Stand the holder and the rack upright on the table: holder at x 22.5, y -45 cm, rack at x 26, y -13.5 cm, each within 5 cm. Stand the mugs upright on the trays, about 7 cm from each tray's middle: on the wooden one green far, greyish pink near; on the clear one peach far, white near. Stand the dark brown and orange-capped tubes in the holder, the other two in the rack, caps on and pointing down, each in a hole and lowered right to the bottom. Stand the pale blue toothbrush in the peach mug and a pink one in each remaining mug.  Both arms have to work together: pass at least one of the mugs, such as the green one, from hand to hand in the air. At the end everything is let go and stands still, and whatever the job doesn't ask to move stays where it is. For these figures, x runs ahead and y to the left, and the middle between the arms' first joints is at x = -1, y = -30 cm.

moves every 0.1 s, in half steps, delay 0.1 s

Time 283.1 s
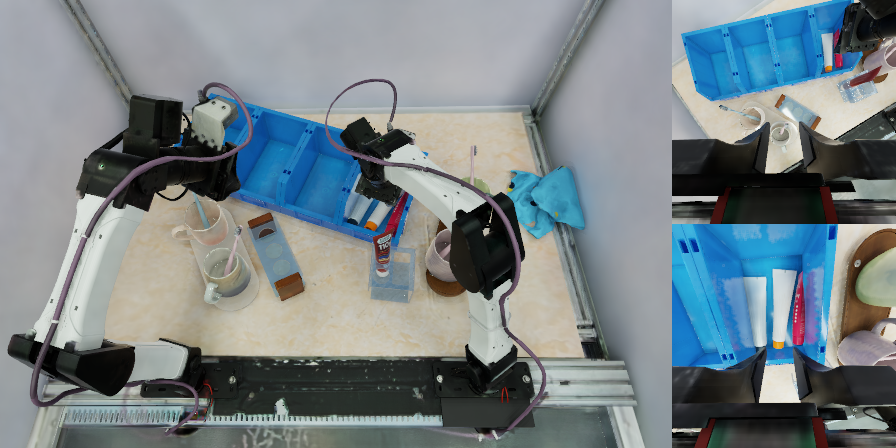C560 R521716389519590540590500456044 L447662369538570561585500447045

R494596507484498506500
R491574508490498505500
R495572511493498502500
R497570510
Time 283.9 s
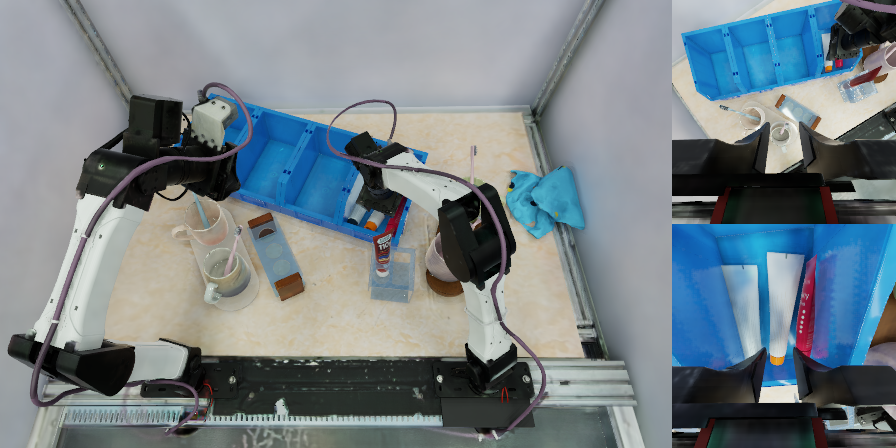C560 R521730389516592534590500456044 L447662369538570561585500447045

R500552506
R503552505494500498500
R503552503494500498500
R503554503494500498500
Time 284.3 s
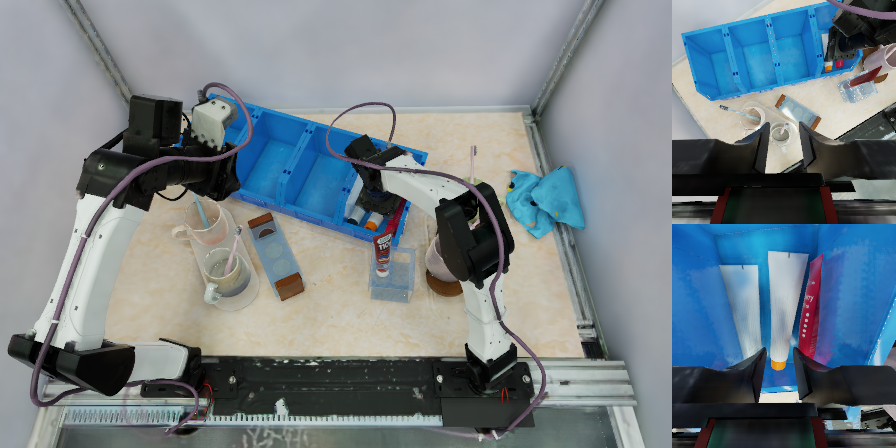C560 R521733390516592535590501456044 L447662369538570561585500447045

R503556503492500498500
R503550503494500498500
R503544503494500498500
R506538502494500498500
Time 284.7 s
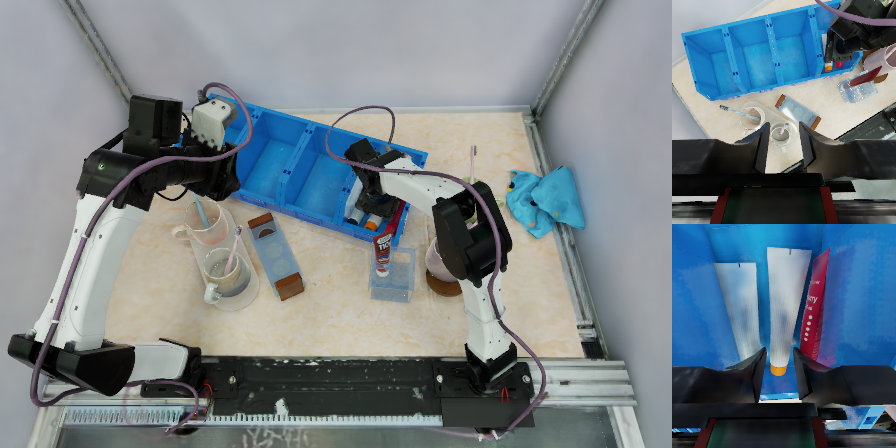C560 R521736390516592535590501456044 L447662369538570561585500447045

R503534503494500498500
R504534501494500498500
R506534502494500498491
R504530501494500498491
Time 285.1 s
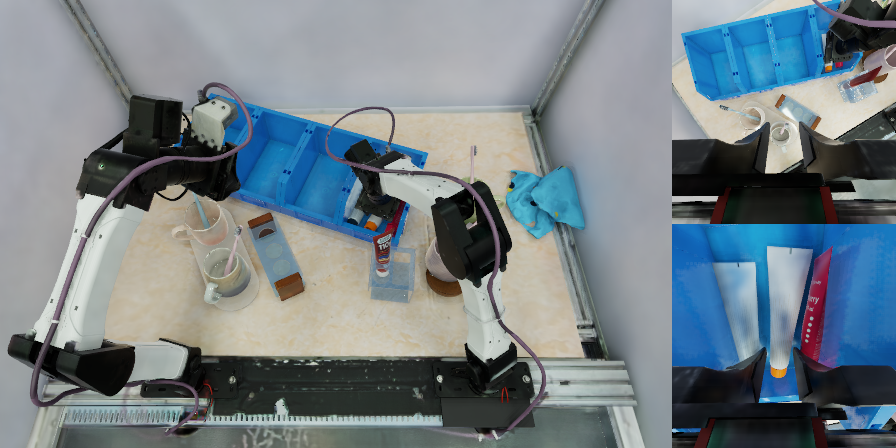C560 R521737390516592535590501456043 L447662369538570561585500447045

R504520499494500498490
R501506498
R501504498498500499492
R501504498498500499494
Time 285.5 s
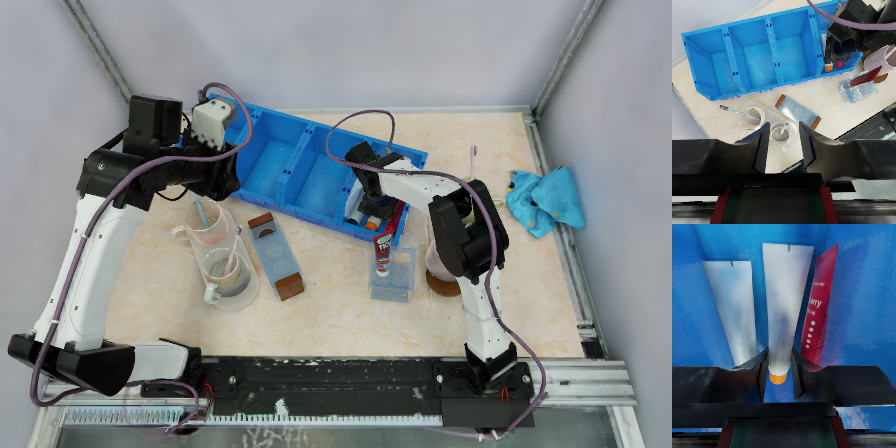C560 R521739390517593533590500456033 L447662369538570561585500447045

R501504498498500499468
R501504498498500499470
R501504498498500499473
R501504498498500499474
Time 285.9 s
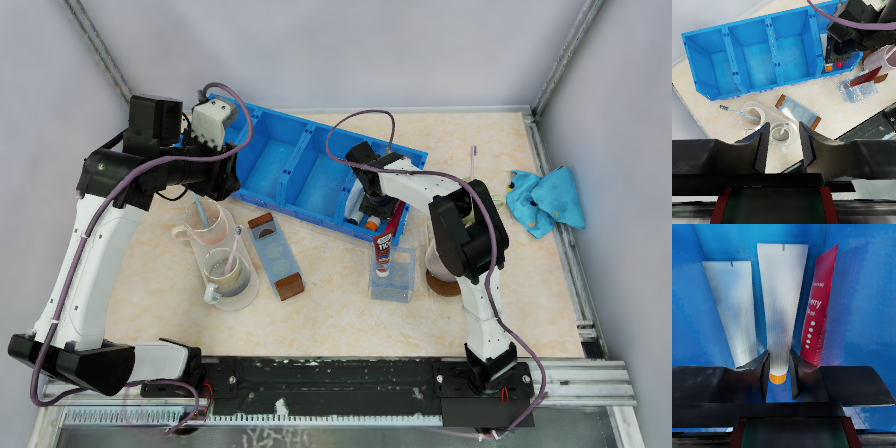C560 R521739390517593533590500456028 L447662369538570561585500447045

R501504498498500499474
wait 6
R501482498
R501460498
R501430498502500499490
R498402499509500496490
R496398507513500498490
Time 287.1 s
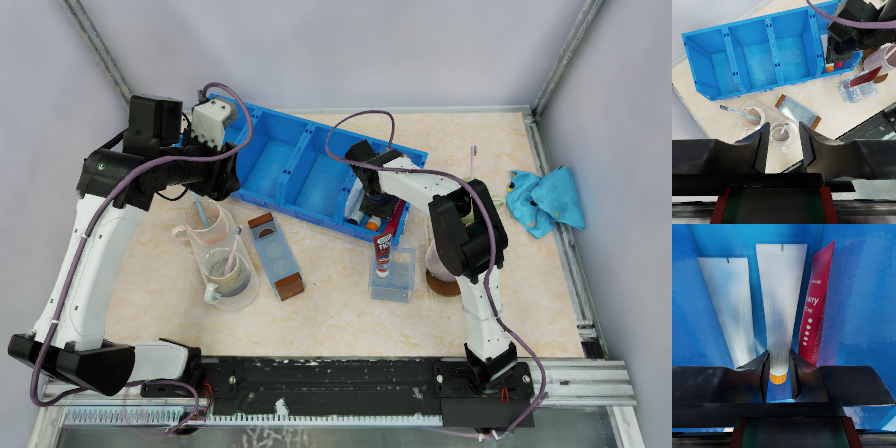C560 R522738389518594530590497457027 L447662369538570561585500447045

R495378511522500496490
R498360514531502493490
R499340512538500490490
R498356514538502492490
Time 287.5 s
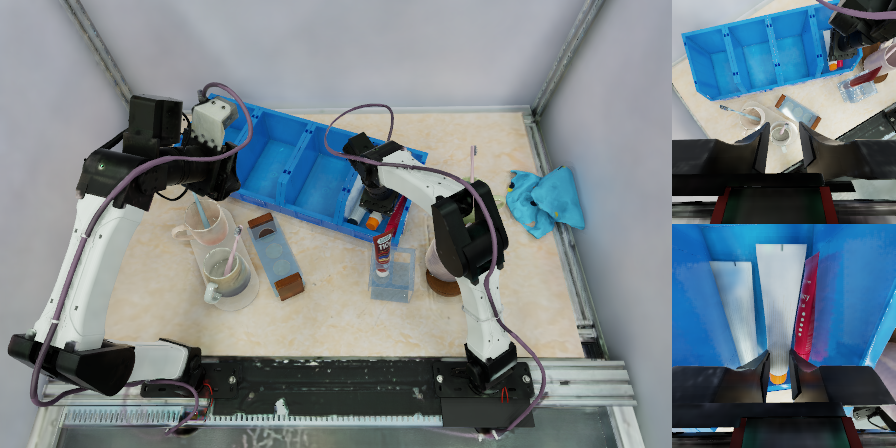C560 R521731389520593531590494457027 L447662369538570561585500447045

R502374515535504496490
R503376511537502494490
R500368506540498491490
R494366507542496493490
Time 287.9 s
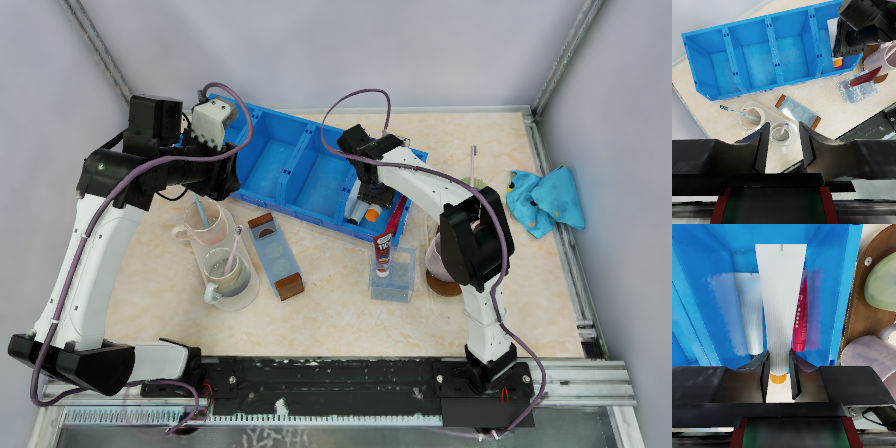C560 R521721389523589539591494459027 L447662369538570561585500447045

R485362502547484497490
R482370499551474498490
R479384494553464497490
R472398490555458497490
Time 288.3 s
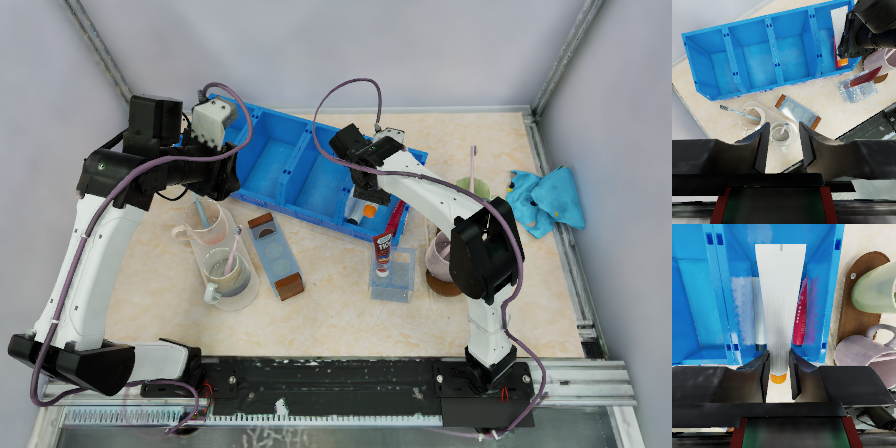C560 R518711387521583551594497467027 L447662369538570561585500447045

R464404496556456500490
R460406501558454502490
R458400502559454505490
R455394504559454505490
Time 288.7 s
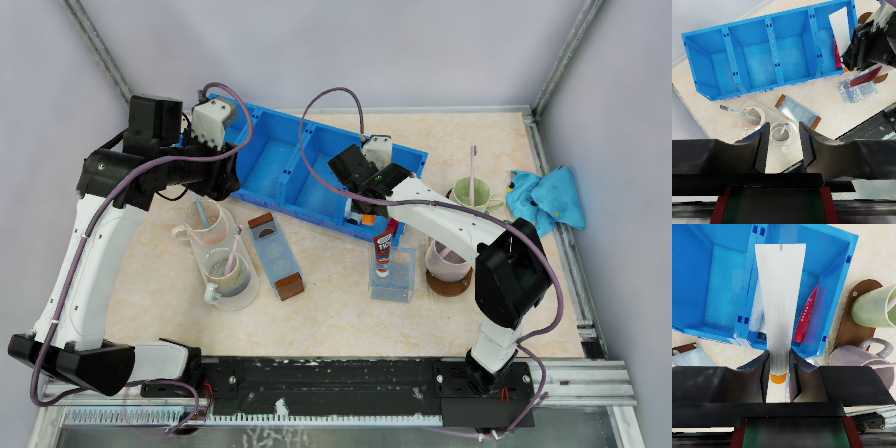C560 R514707381509575565599497490027 L447662369538570561585500447045

R452390501560456507490
R450390500560456509490
R451392496558454509490 L520496504492508491500
R450392494557454511490 L540490505485518481500
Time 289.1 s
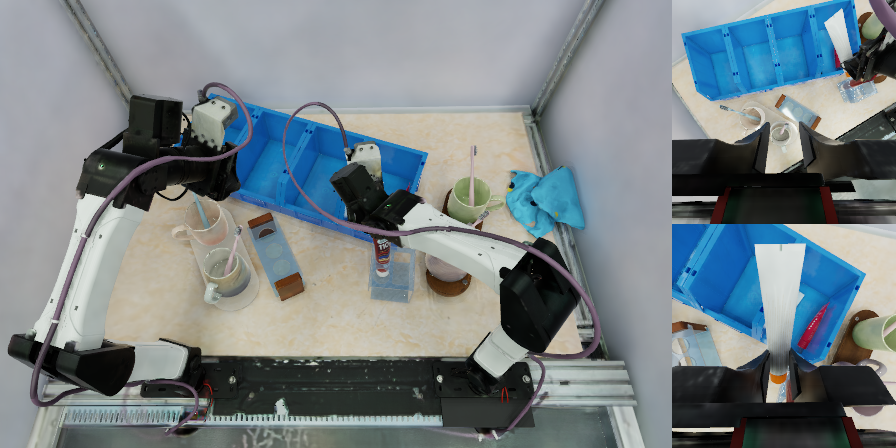C560 R509703377493564577599494514027 L447662369538570561585500447045

R446390493557452512490 L560482509479528471500
R441388487556450516490 L570472502477532466500
R440386485554448516490 L576466491474536461500
R439384482553448518490 L578464483472538461500
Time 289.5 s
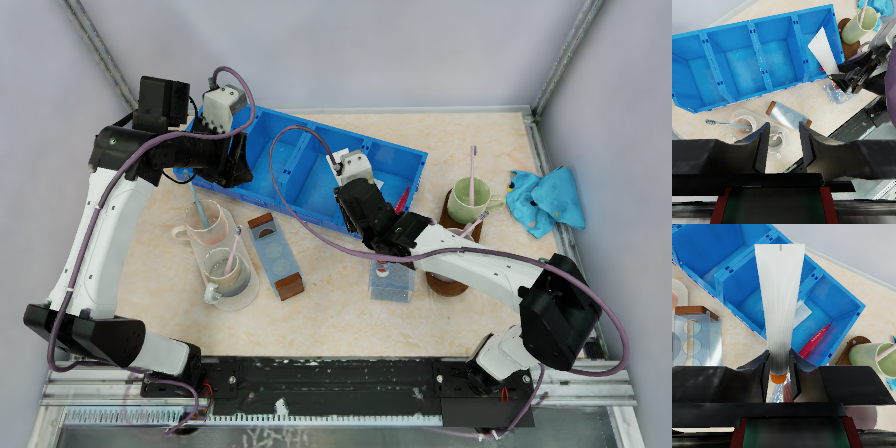C560 R505699374475552582593488536027 L454662374551570550579486440045

R451392490544460519490 L556472479478530469500
R454396487542464519490 L553476476477528470500
R458400486541466518490 L548476472479526473500
R459402482540466520490 L549468477481526474500
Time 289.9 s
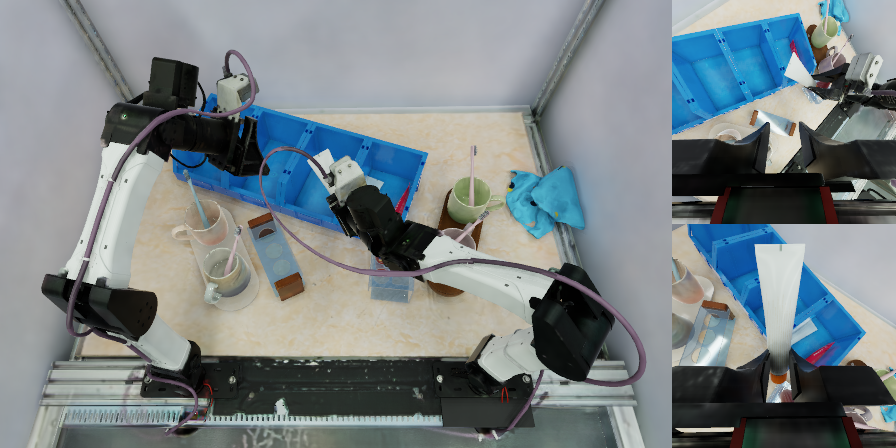C560 R500694372459543581584482552027 L462660375566566536567469433045

R467406486536474521490 L536474477485520479500
R468404487533476522490 L530478475485520481500
R470406487531478522490 L527480472486518483500
R473408486531480522490 L528476477488518484500
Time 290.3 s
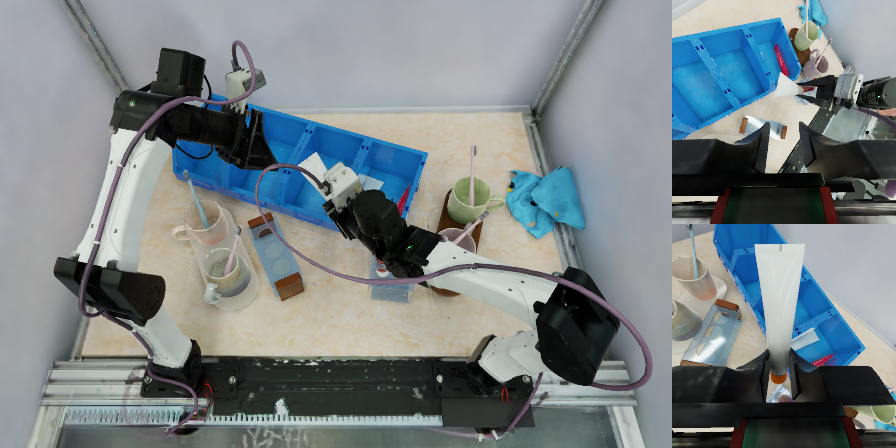C560 R497693371450538578577478560027 L467659376574562527559459430045

R475410486529480521490 L527480479488516484500
R475410486529482523490 L525480478487516486500
R475410484529482523490 L525478478487516486500
R479410486529484523490 L523478478489516486500
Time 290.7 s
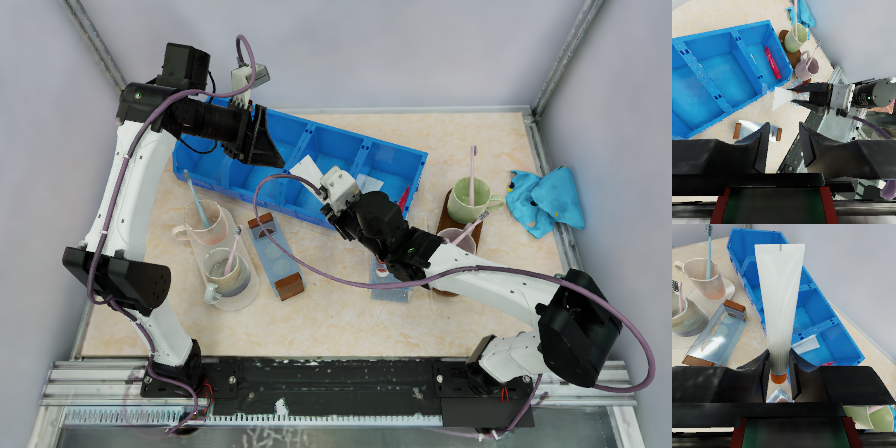C560 R495691370444535575572475565027 L470658376579558521553453430045

R482412489527488522490 L518482474493514490500
R484414491524490524490 L513484470494512492500
R488416492522494523490 L510482472496510493500
R488418492520494525490 L510484474495508494500
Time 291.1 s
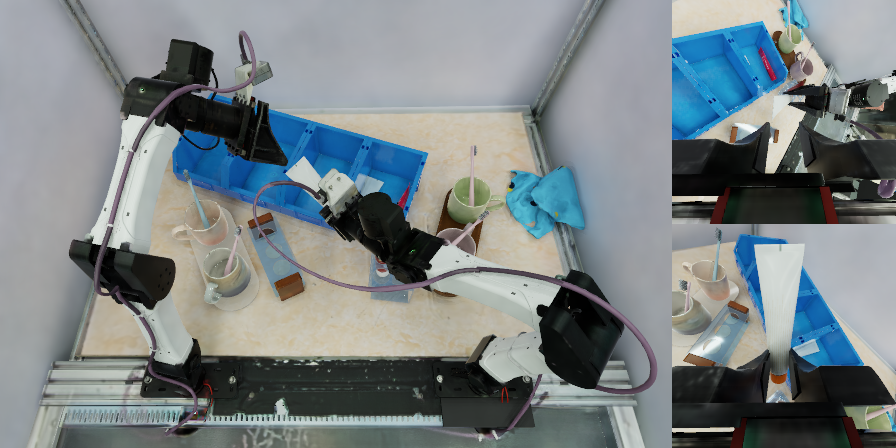C560 R494690369441532574569473567027 L471657377581556517550450430045

R490420493520496523490 L509484476497508495500
R491424495519496522490 L509484476497508495500
R492440498513498518490 L506486479497506495500
R495466503509500511490 L504490485
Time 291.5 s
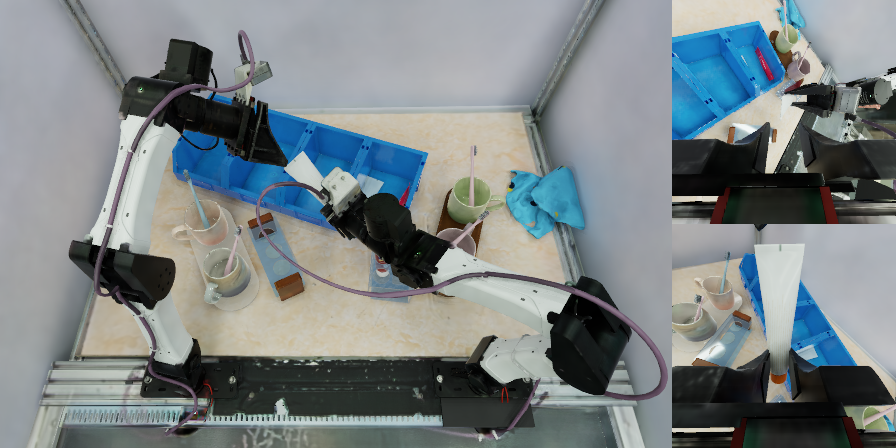C560 R493683368437524574569473567027 L472656375582555515548448429045

R495490503 L503496490
R497502503 L502498494
R498506501
R499510502
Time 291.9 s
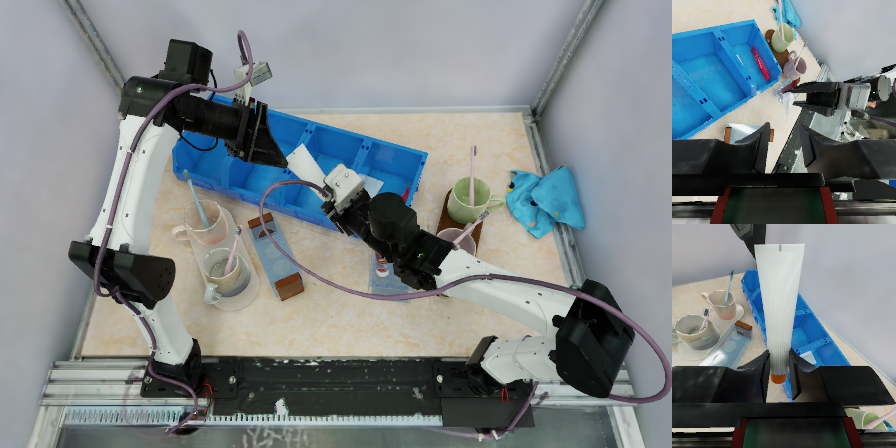C560 R492679368436518575570474566027 L472655374583554513547446430045

R499512502
R499512502
R499510502
R500510500
R500506500
hold
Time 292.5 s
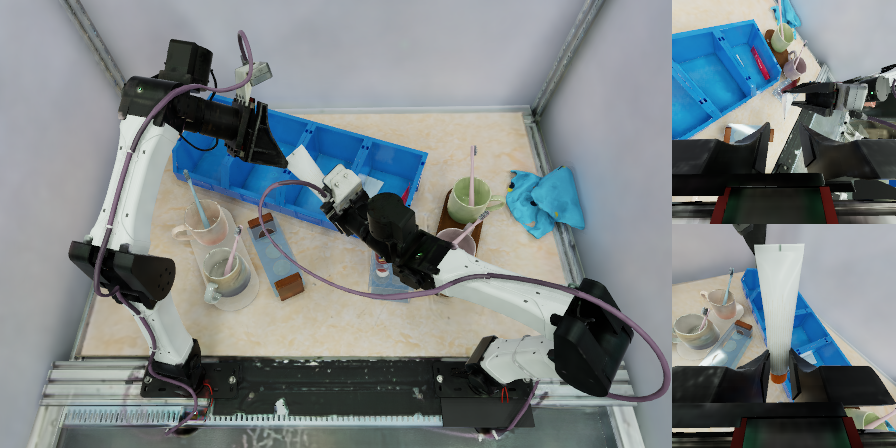C560 R492680368436519575570474566027 L472655374583554513546446429045

hold
hold
hold
hold
hold
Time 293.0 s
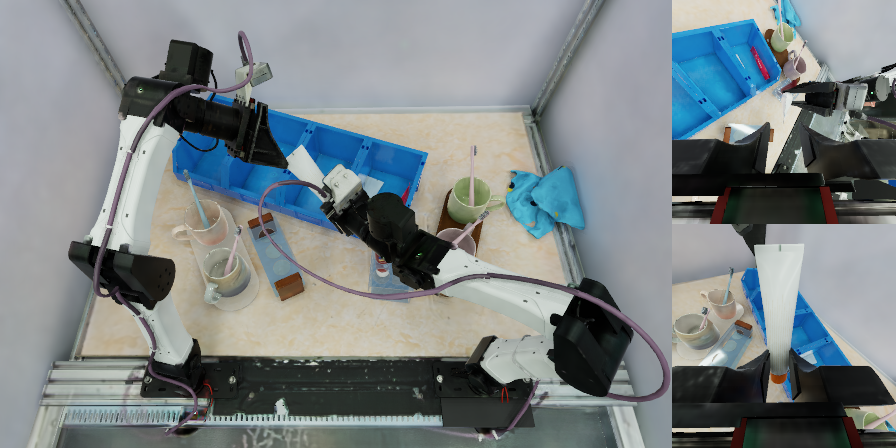C560 R492680368436519575570474566027 L472656374583554513546446429045

hold
hold
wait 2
L514510502502504499500
L529520502504508495500
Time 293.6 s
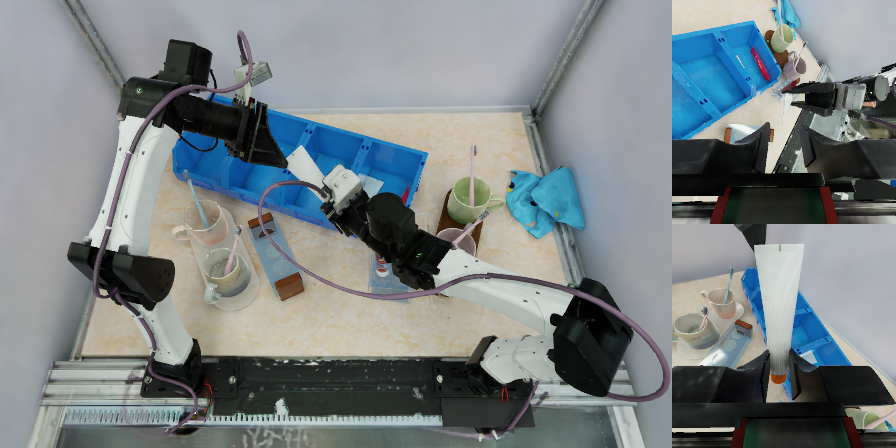C560 R492680368436519575570474567027 L472655374583554514546447429045

L541528504504510493500
L542524506507510492500
L537512509507508490500
L531504509508506488500
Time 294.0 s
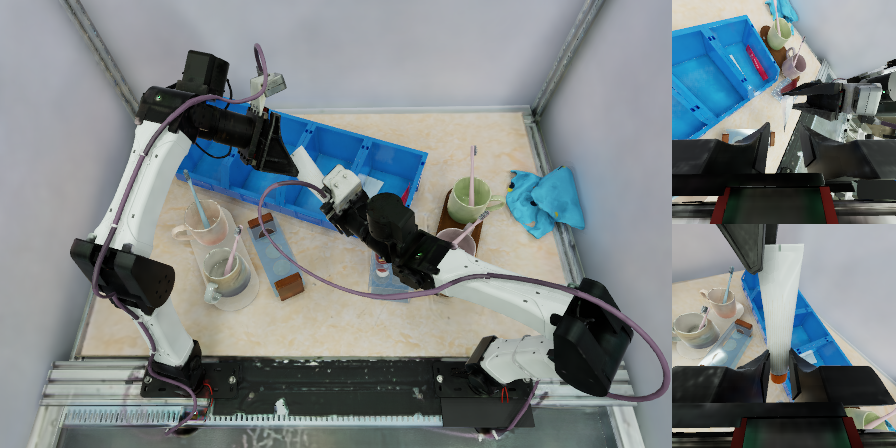C560 R492680368436520574570474567027 L477661373584554509542447426045

L526498505505504489500
L522496502505504489500
L522494502505504491500
L520498502502504492500
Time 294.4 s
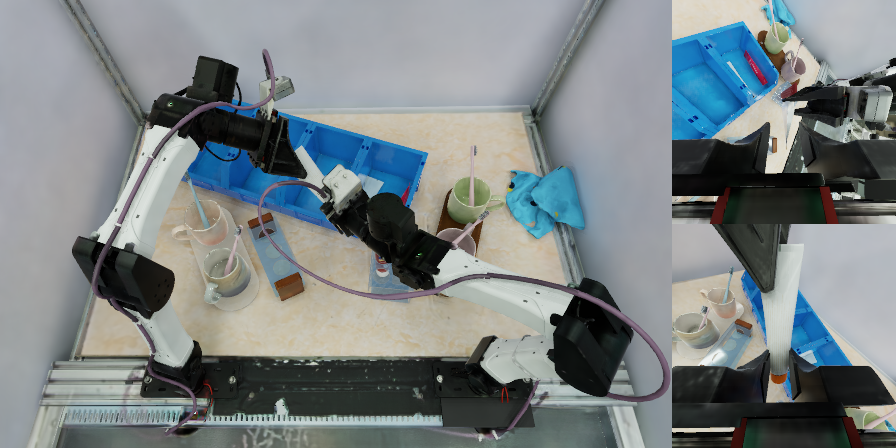C560 R492680368436520575570474567027 L481663374586551509539448424045

L520498502500504492500
L516500501500504494500
L513498500498502493500
L506496500
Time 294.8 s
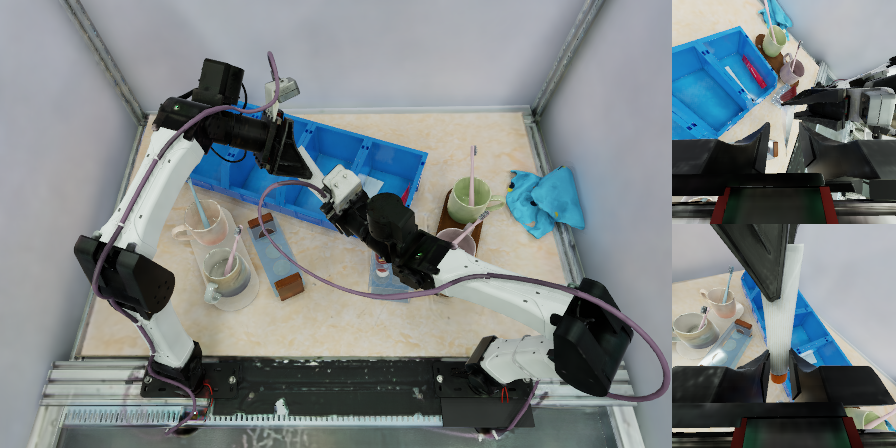C560 R492680368436520575570474566027 L483664374587549508536449422045

L504496499
L502494499
L503492497497500497460
L501494496499500498460
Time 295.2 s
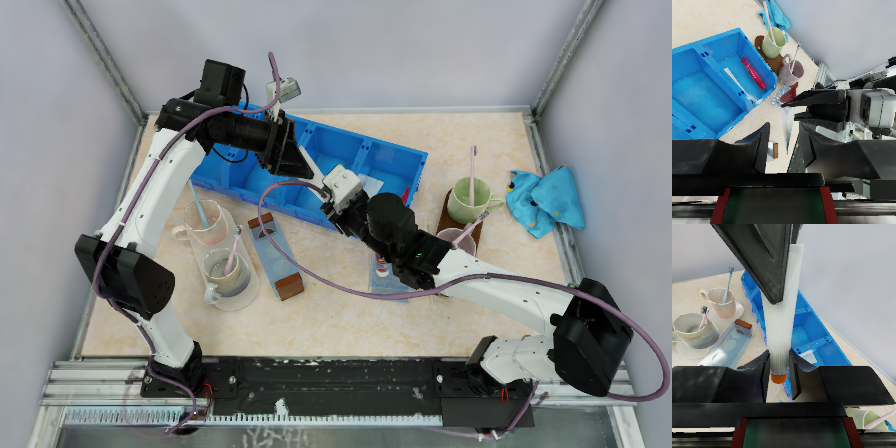C560 R492680368436520575570474566027 L484664375587548508535448422040

L501496498499500498466
L500496500500500500486
L498498499500500500487
L498496499500500500487
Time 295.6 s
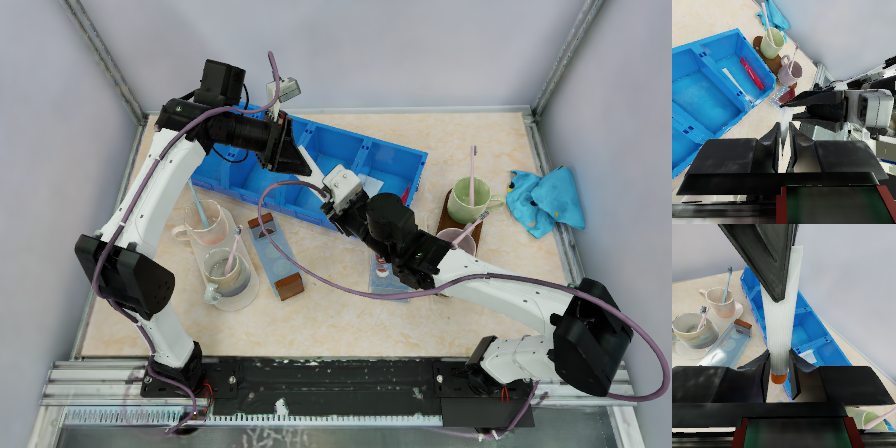C560 R492680368437520575570474566027 L484664374588547508535448422013

hold
hold
hold
hold
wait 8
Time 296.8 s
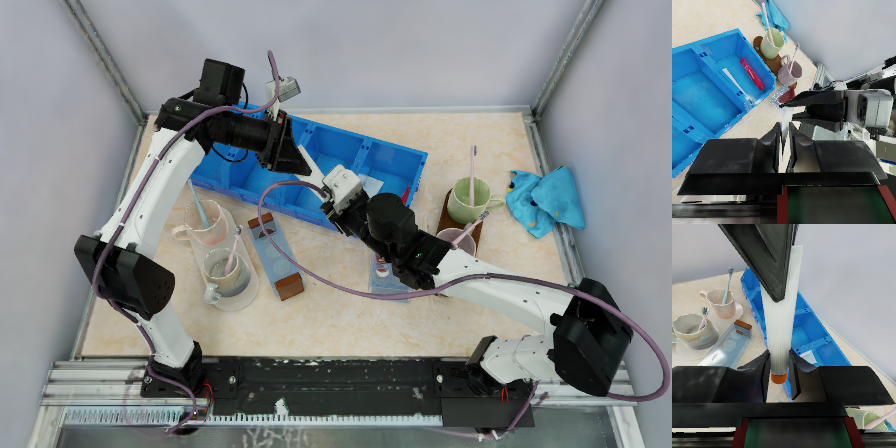C560 R492680368437519575570474566026 L484663374588547508535448422013

hold
R502502501498500499526
R502502501498500499526
R502502501498500499524
hold
L503502503
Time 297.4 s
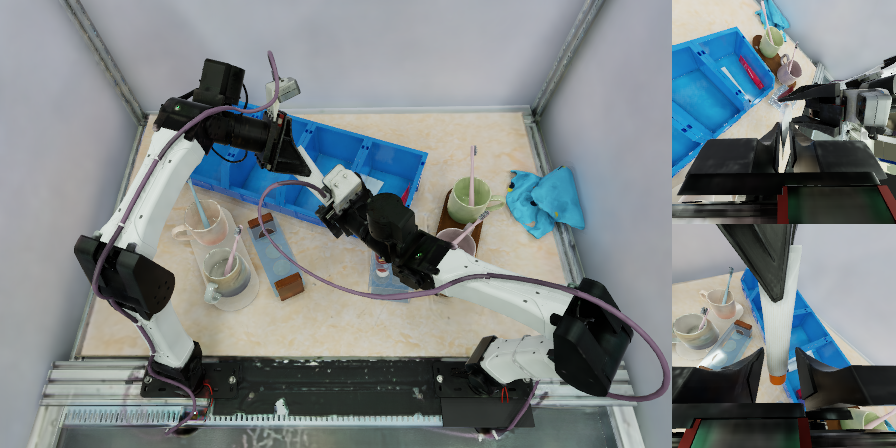C560 R492680368436519575570474566051 L484663374588548507535447423012

L503502505
L503502505
L501502504
L501502504
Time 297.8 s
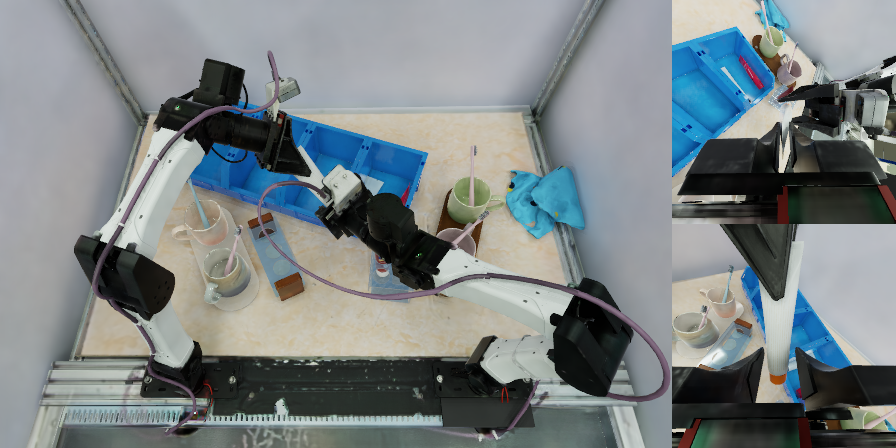C560 R492680368436520575570474567051 L484663374588548507535447423012

R519486478 L501502504
R535474458 L501502504
R563466450497506503500
R580468448495512503500
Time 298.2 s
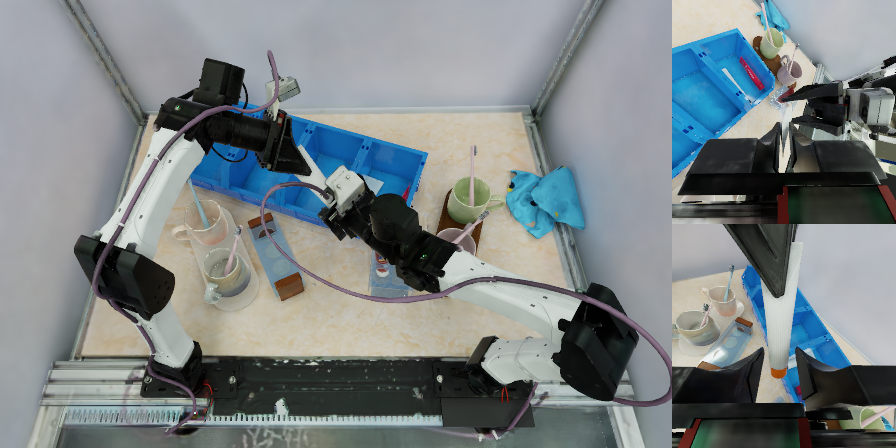C560 R494678365436519574569474567051 L484663374588547507535448422012

R575492464492514500500
R582520484483522495500 L496506505
R587538501477528493500 L491506508
R595538509473534494500 L488508511
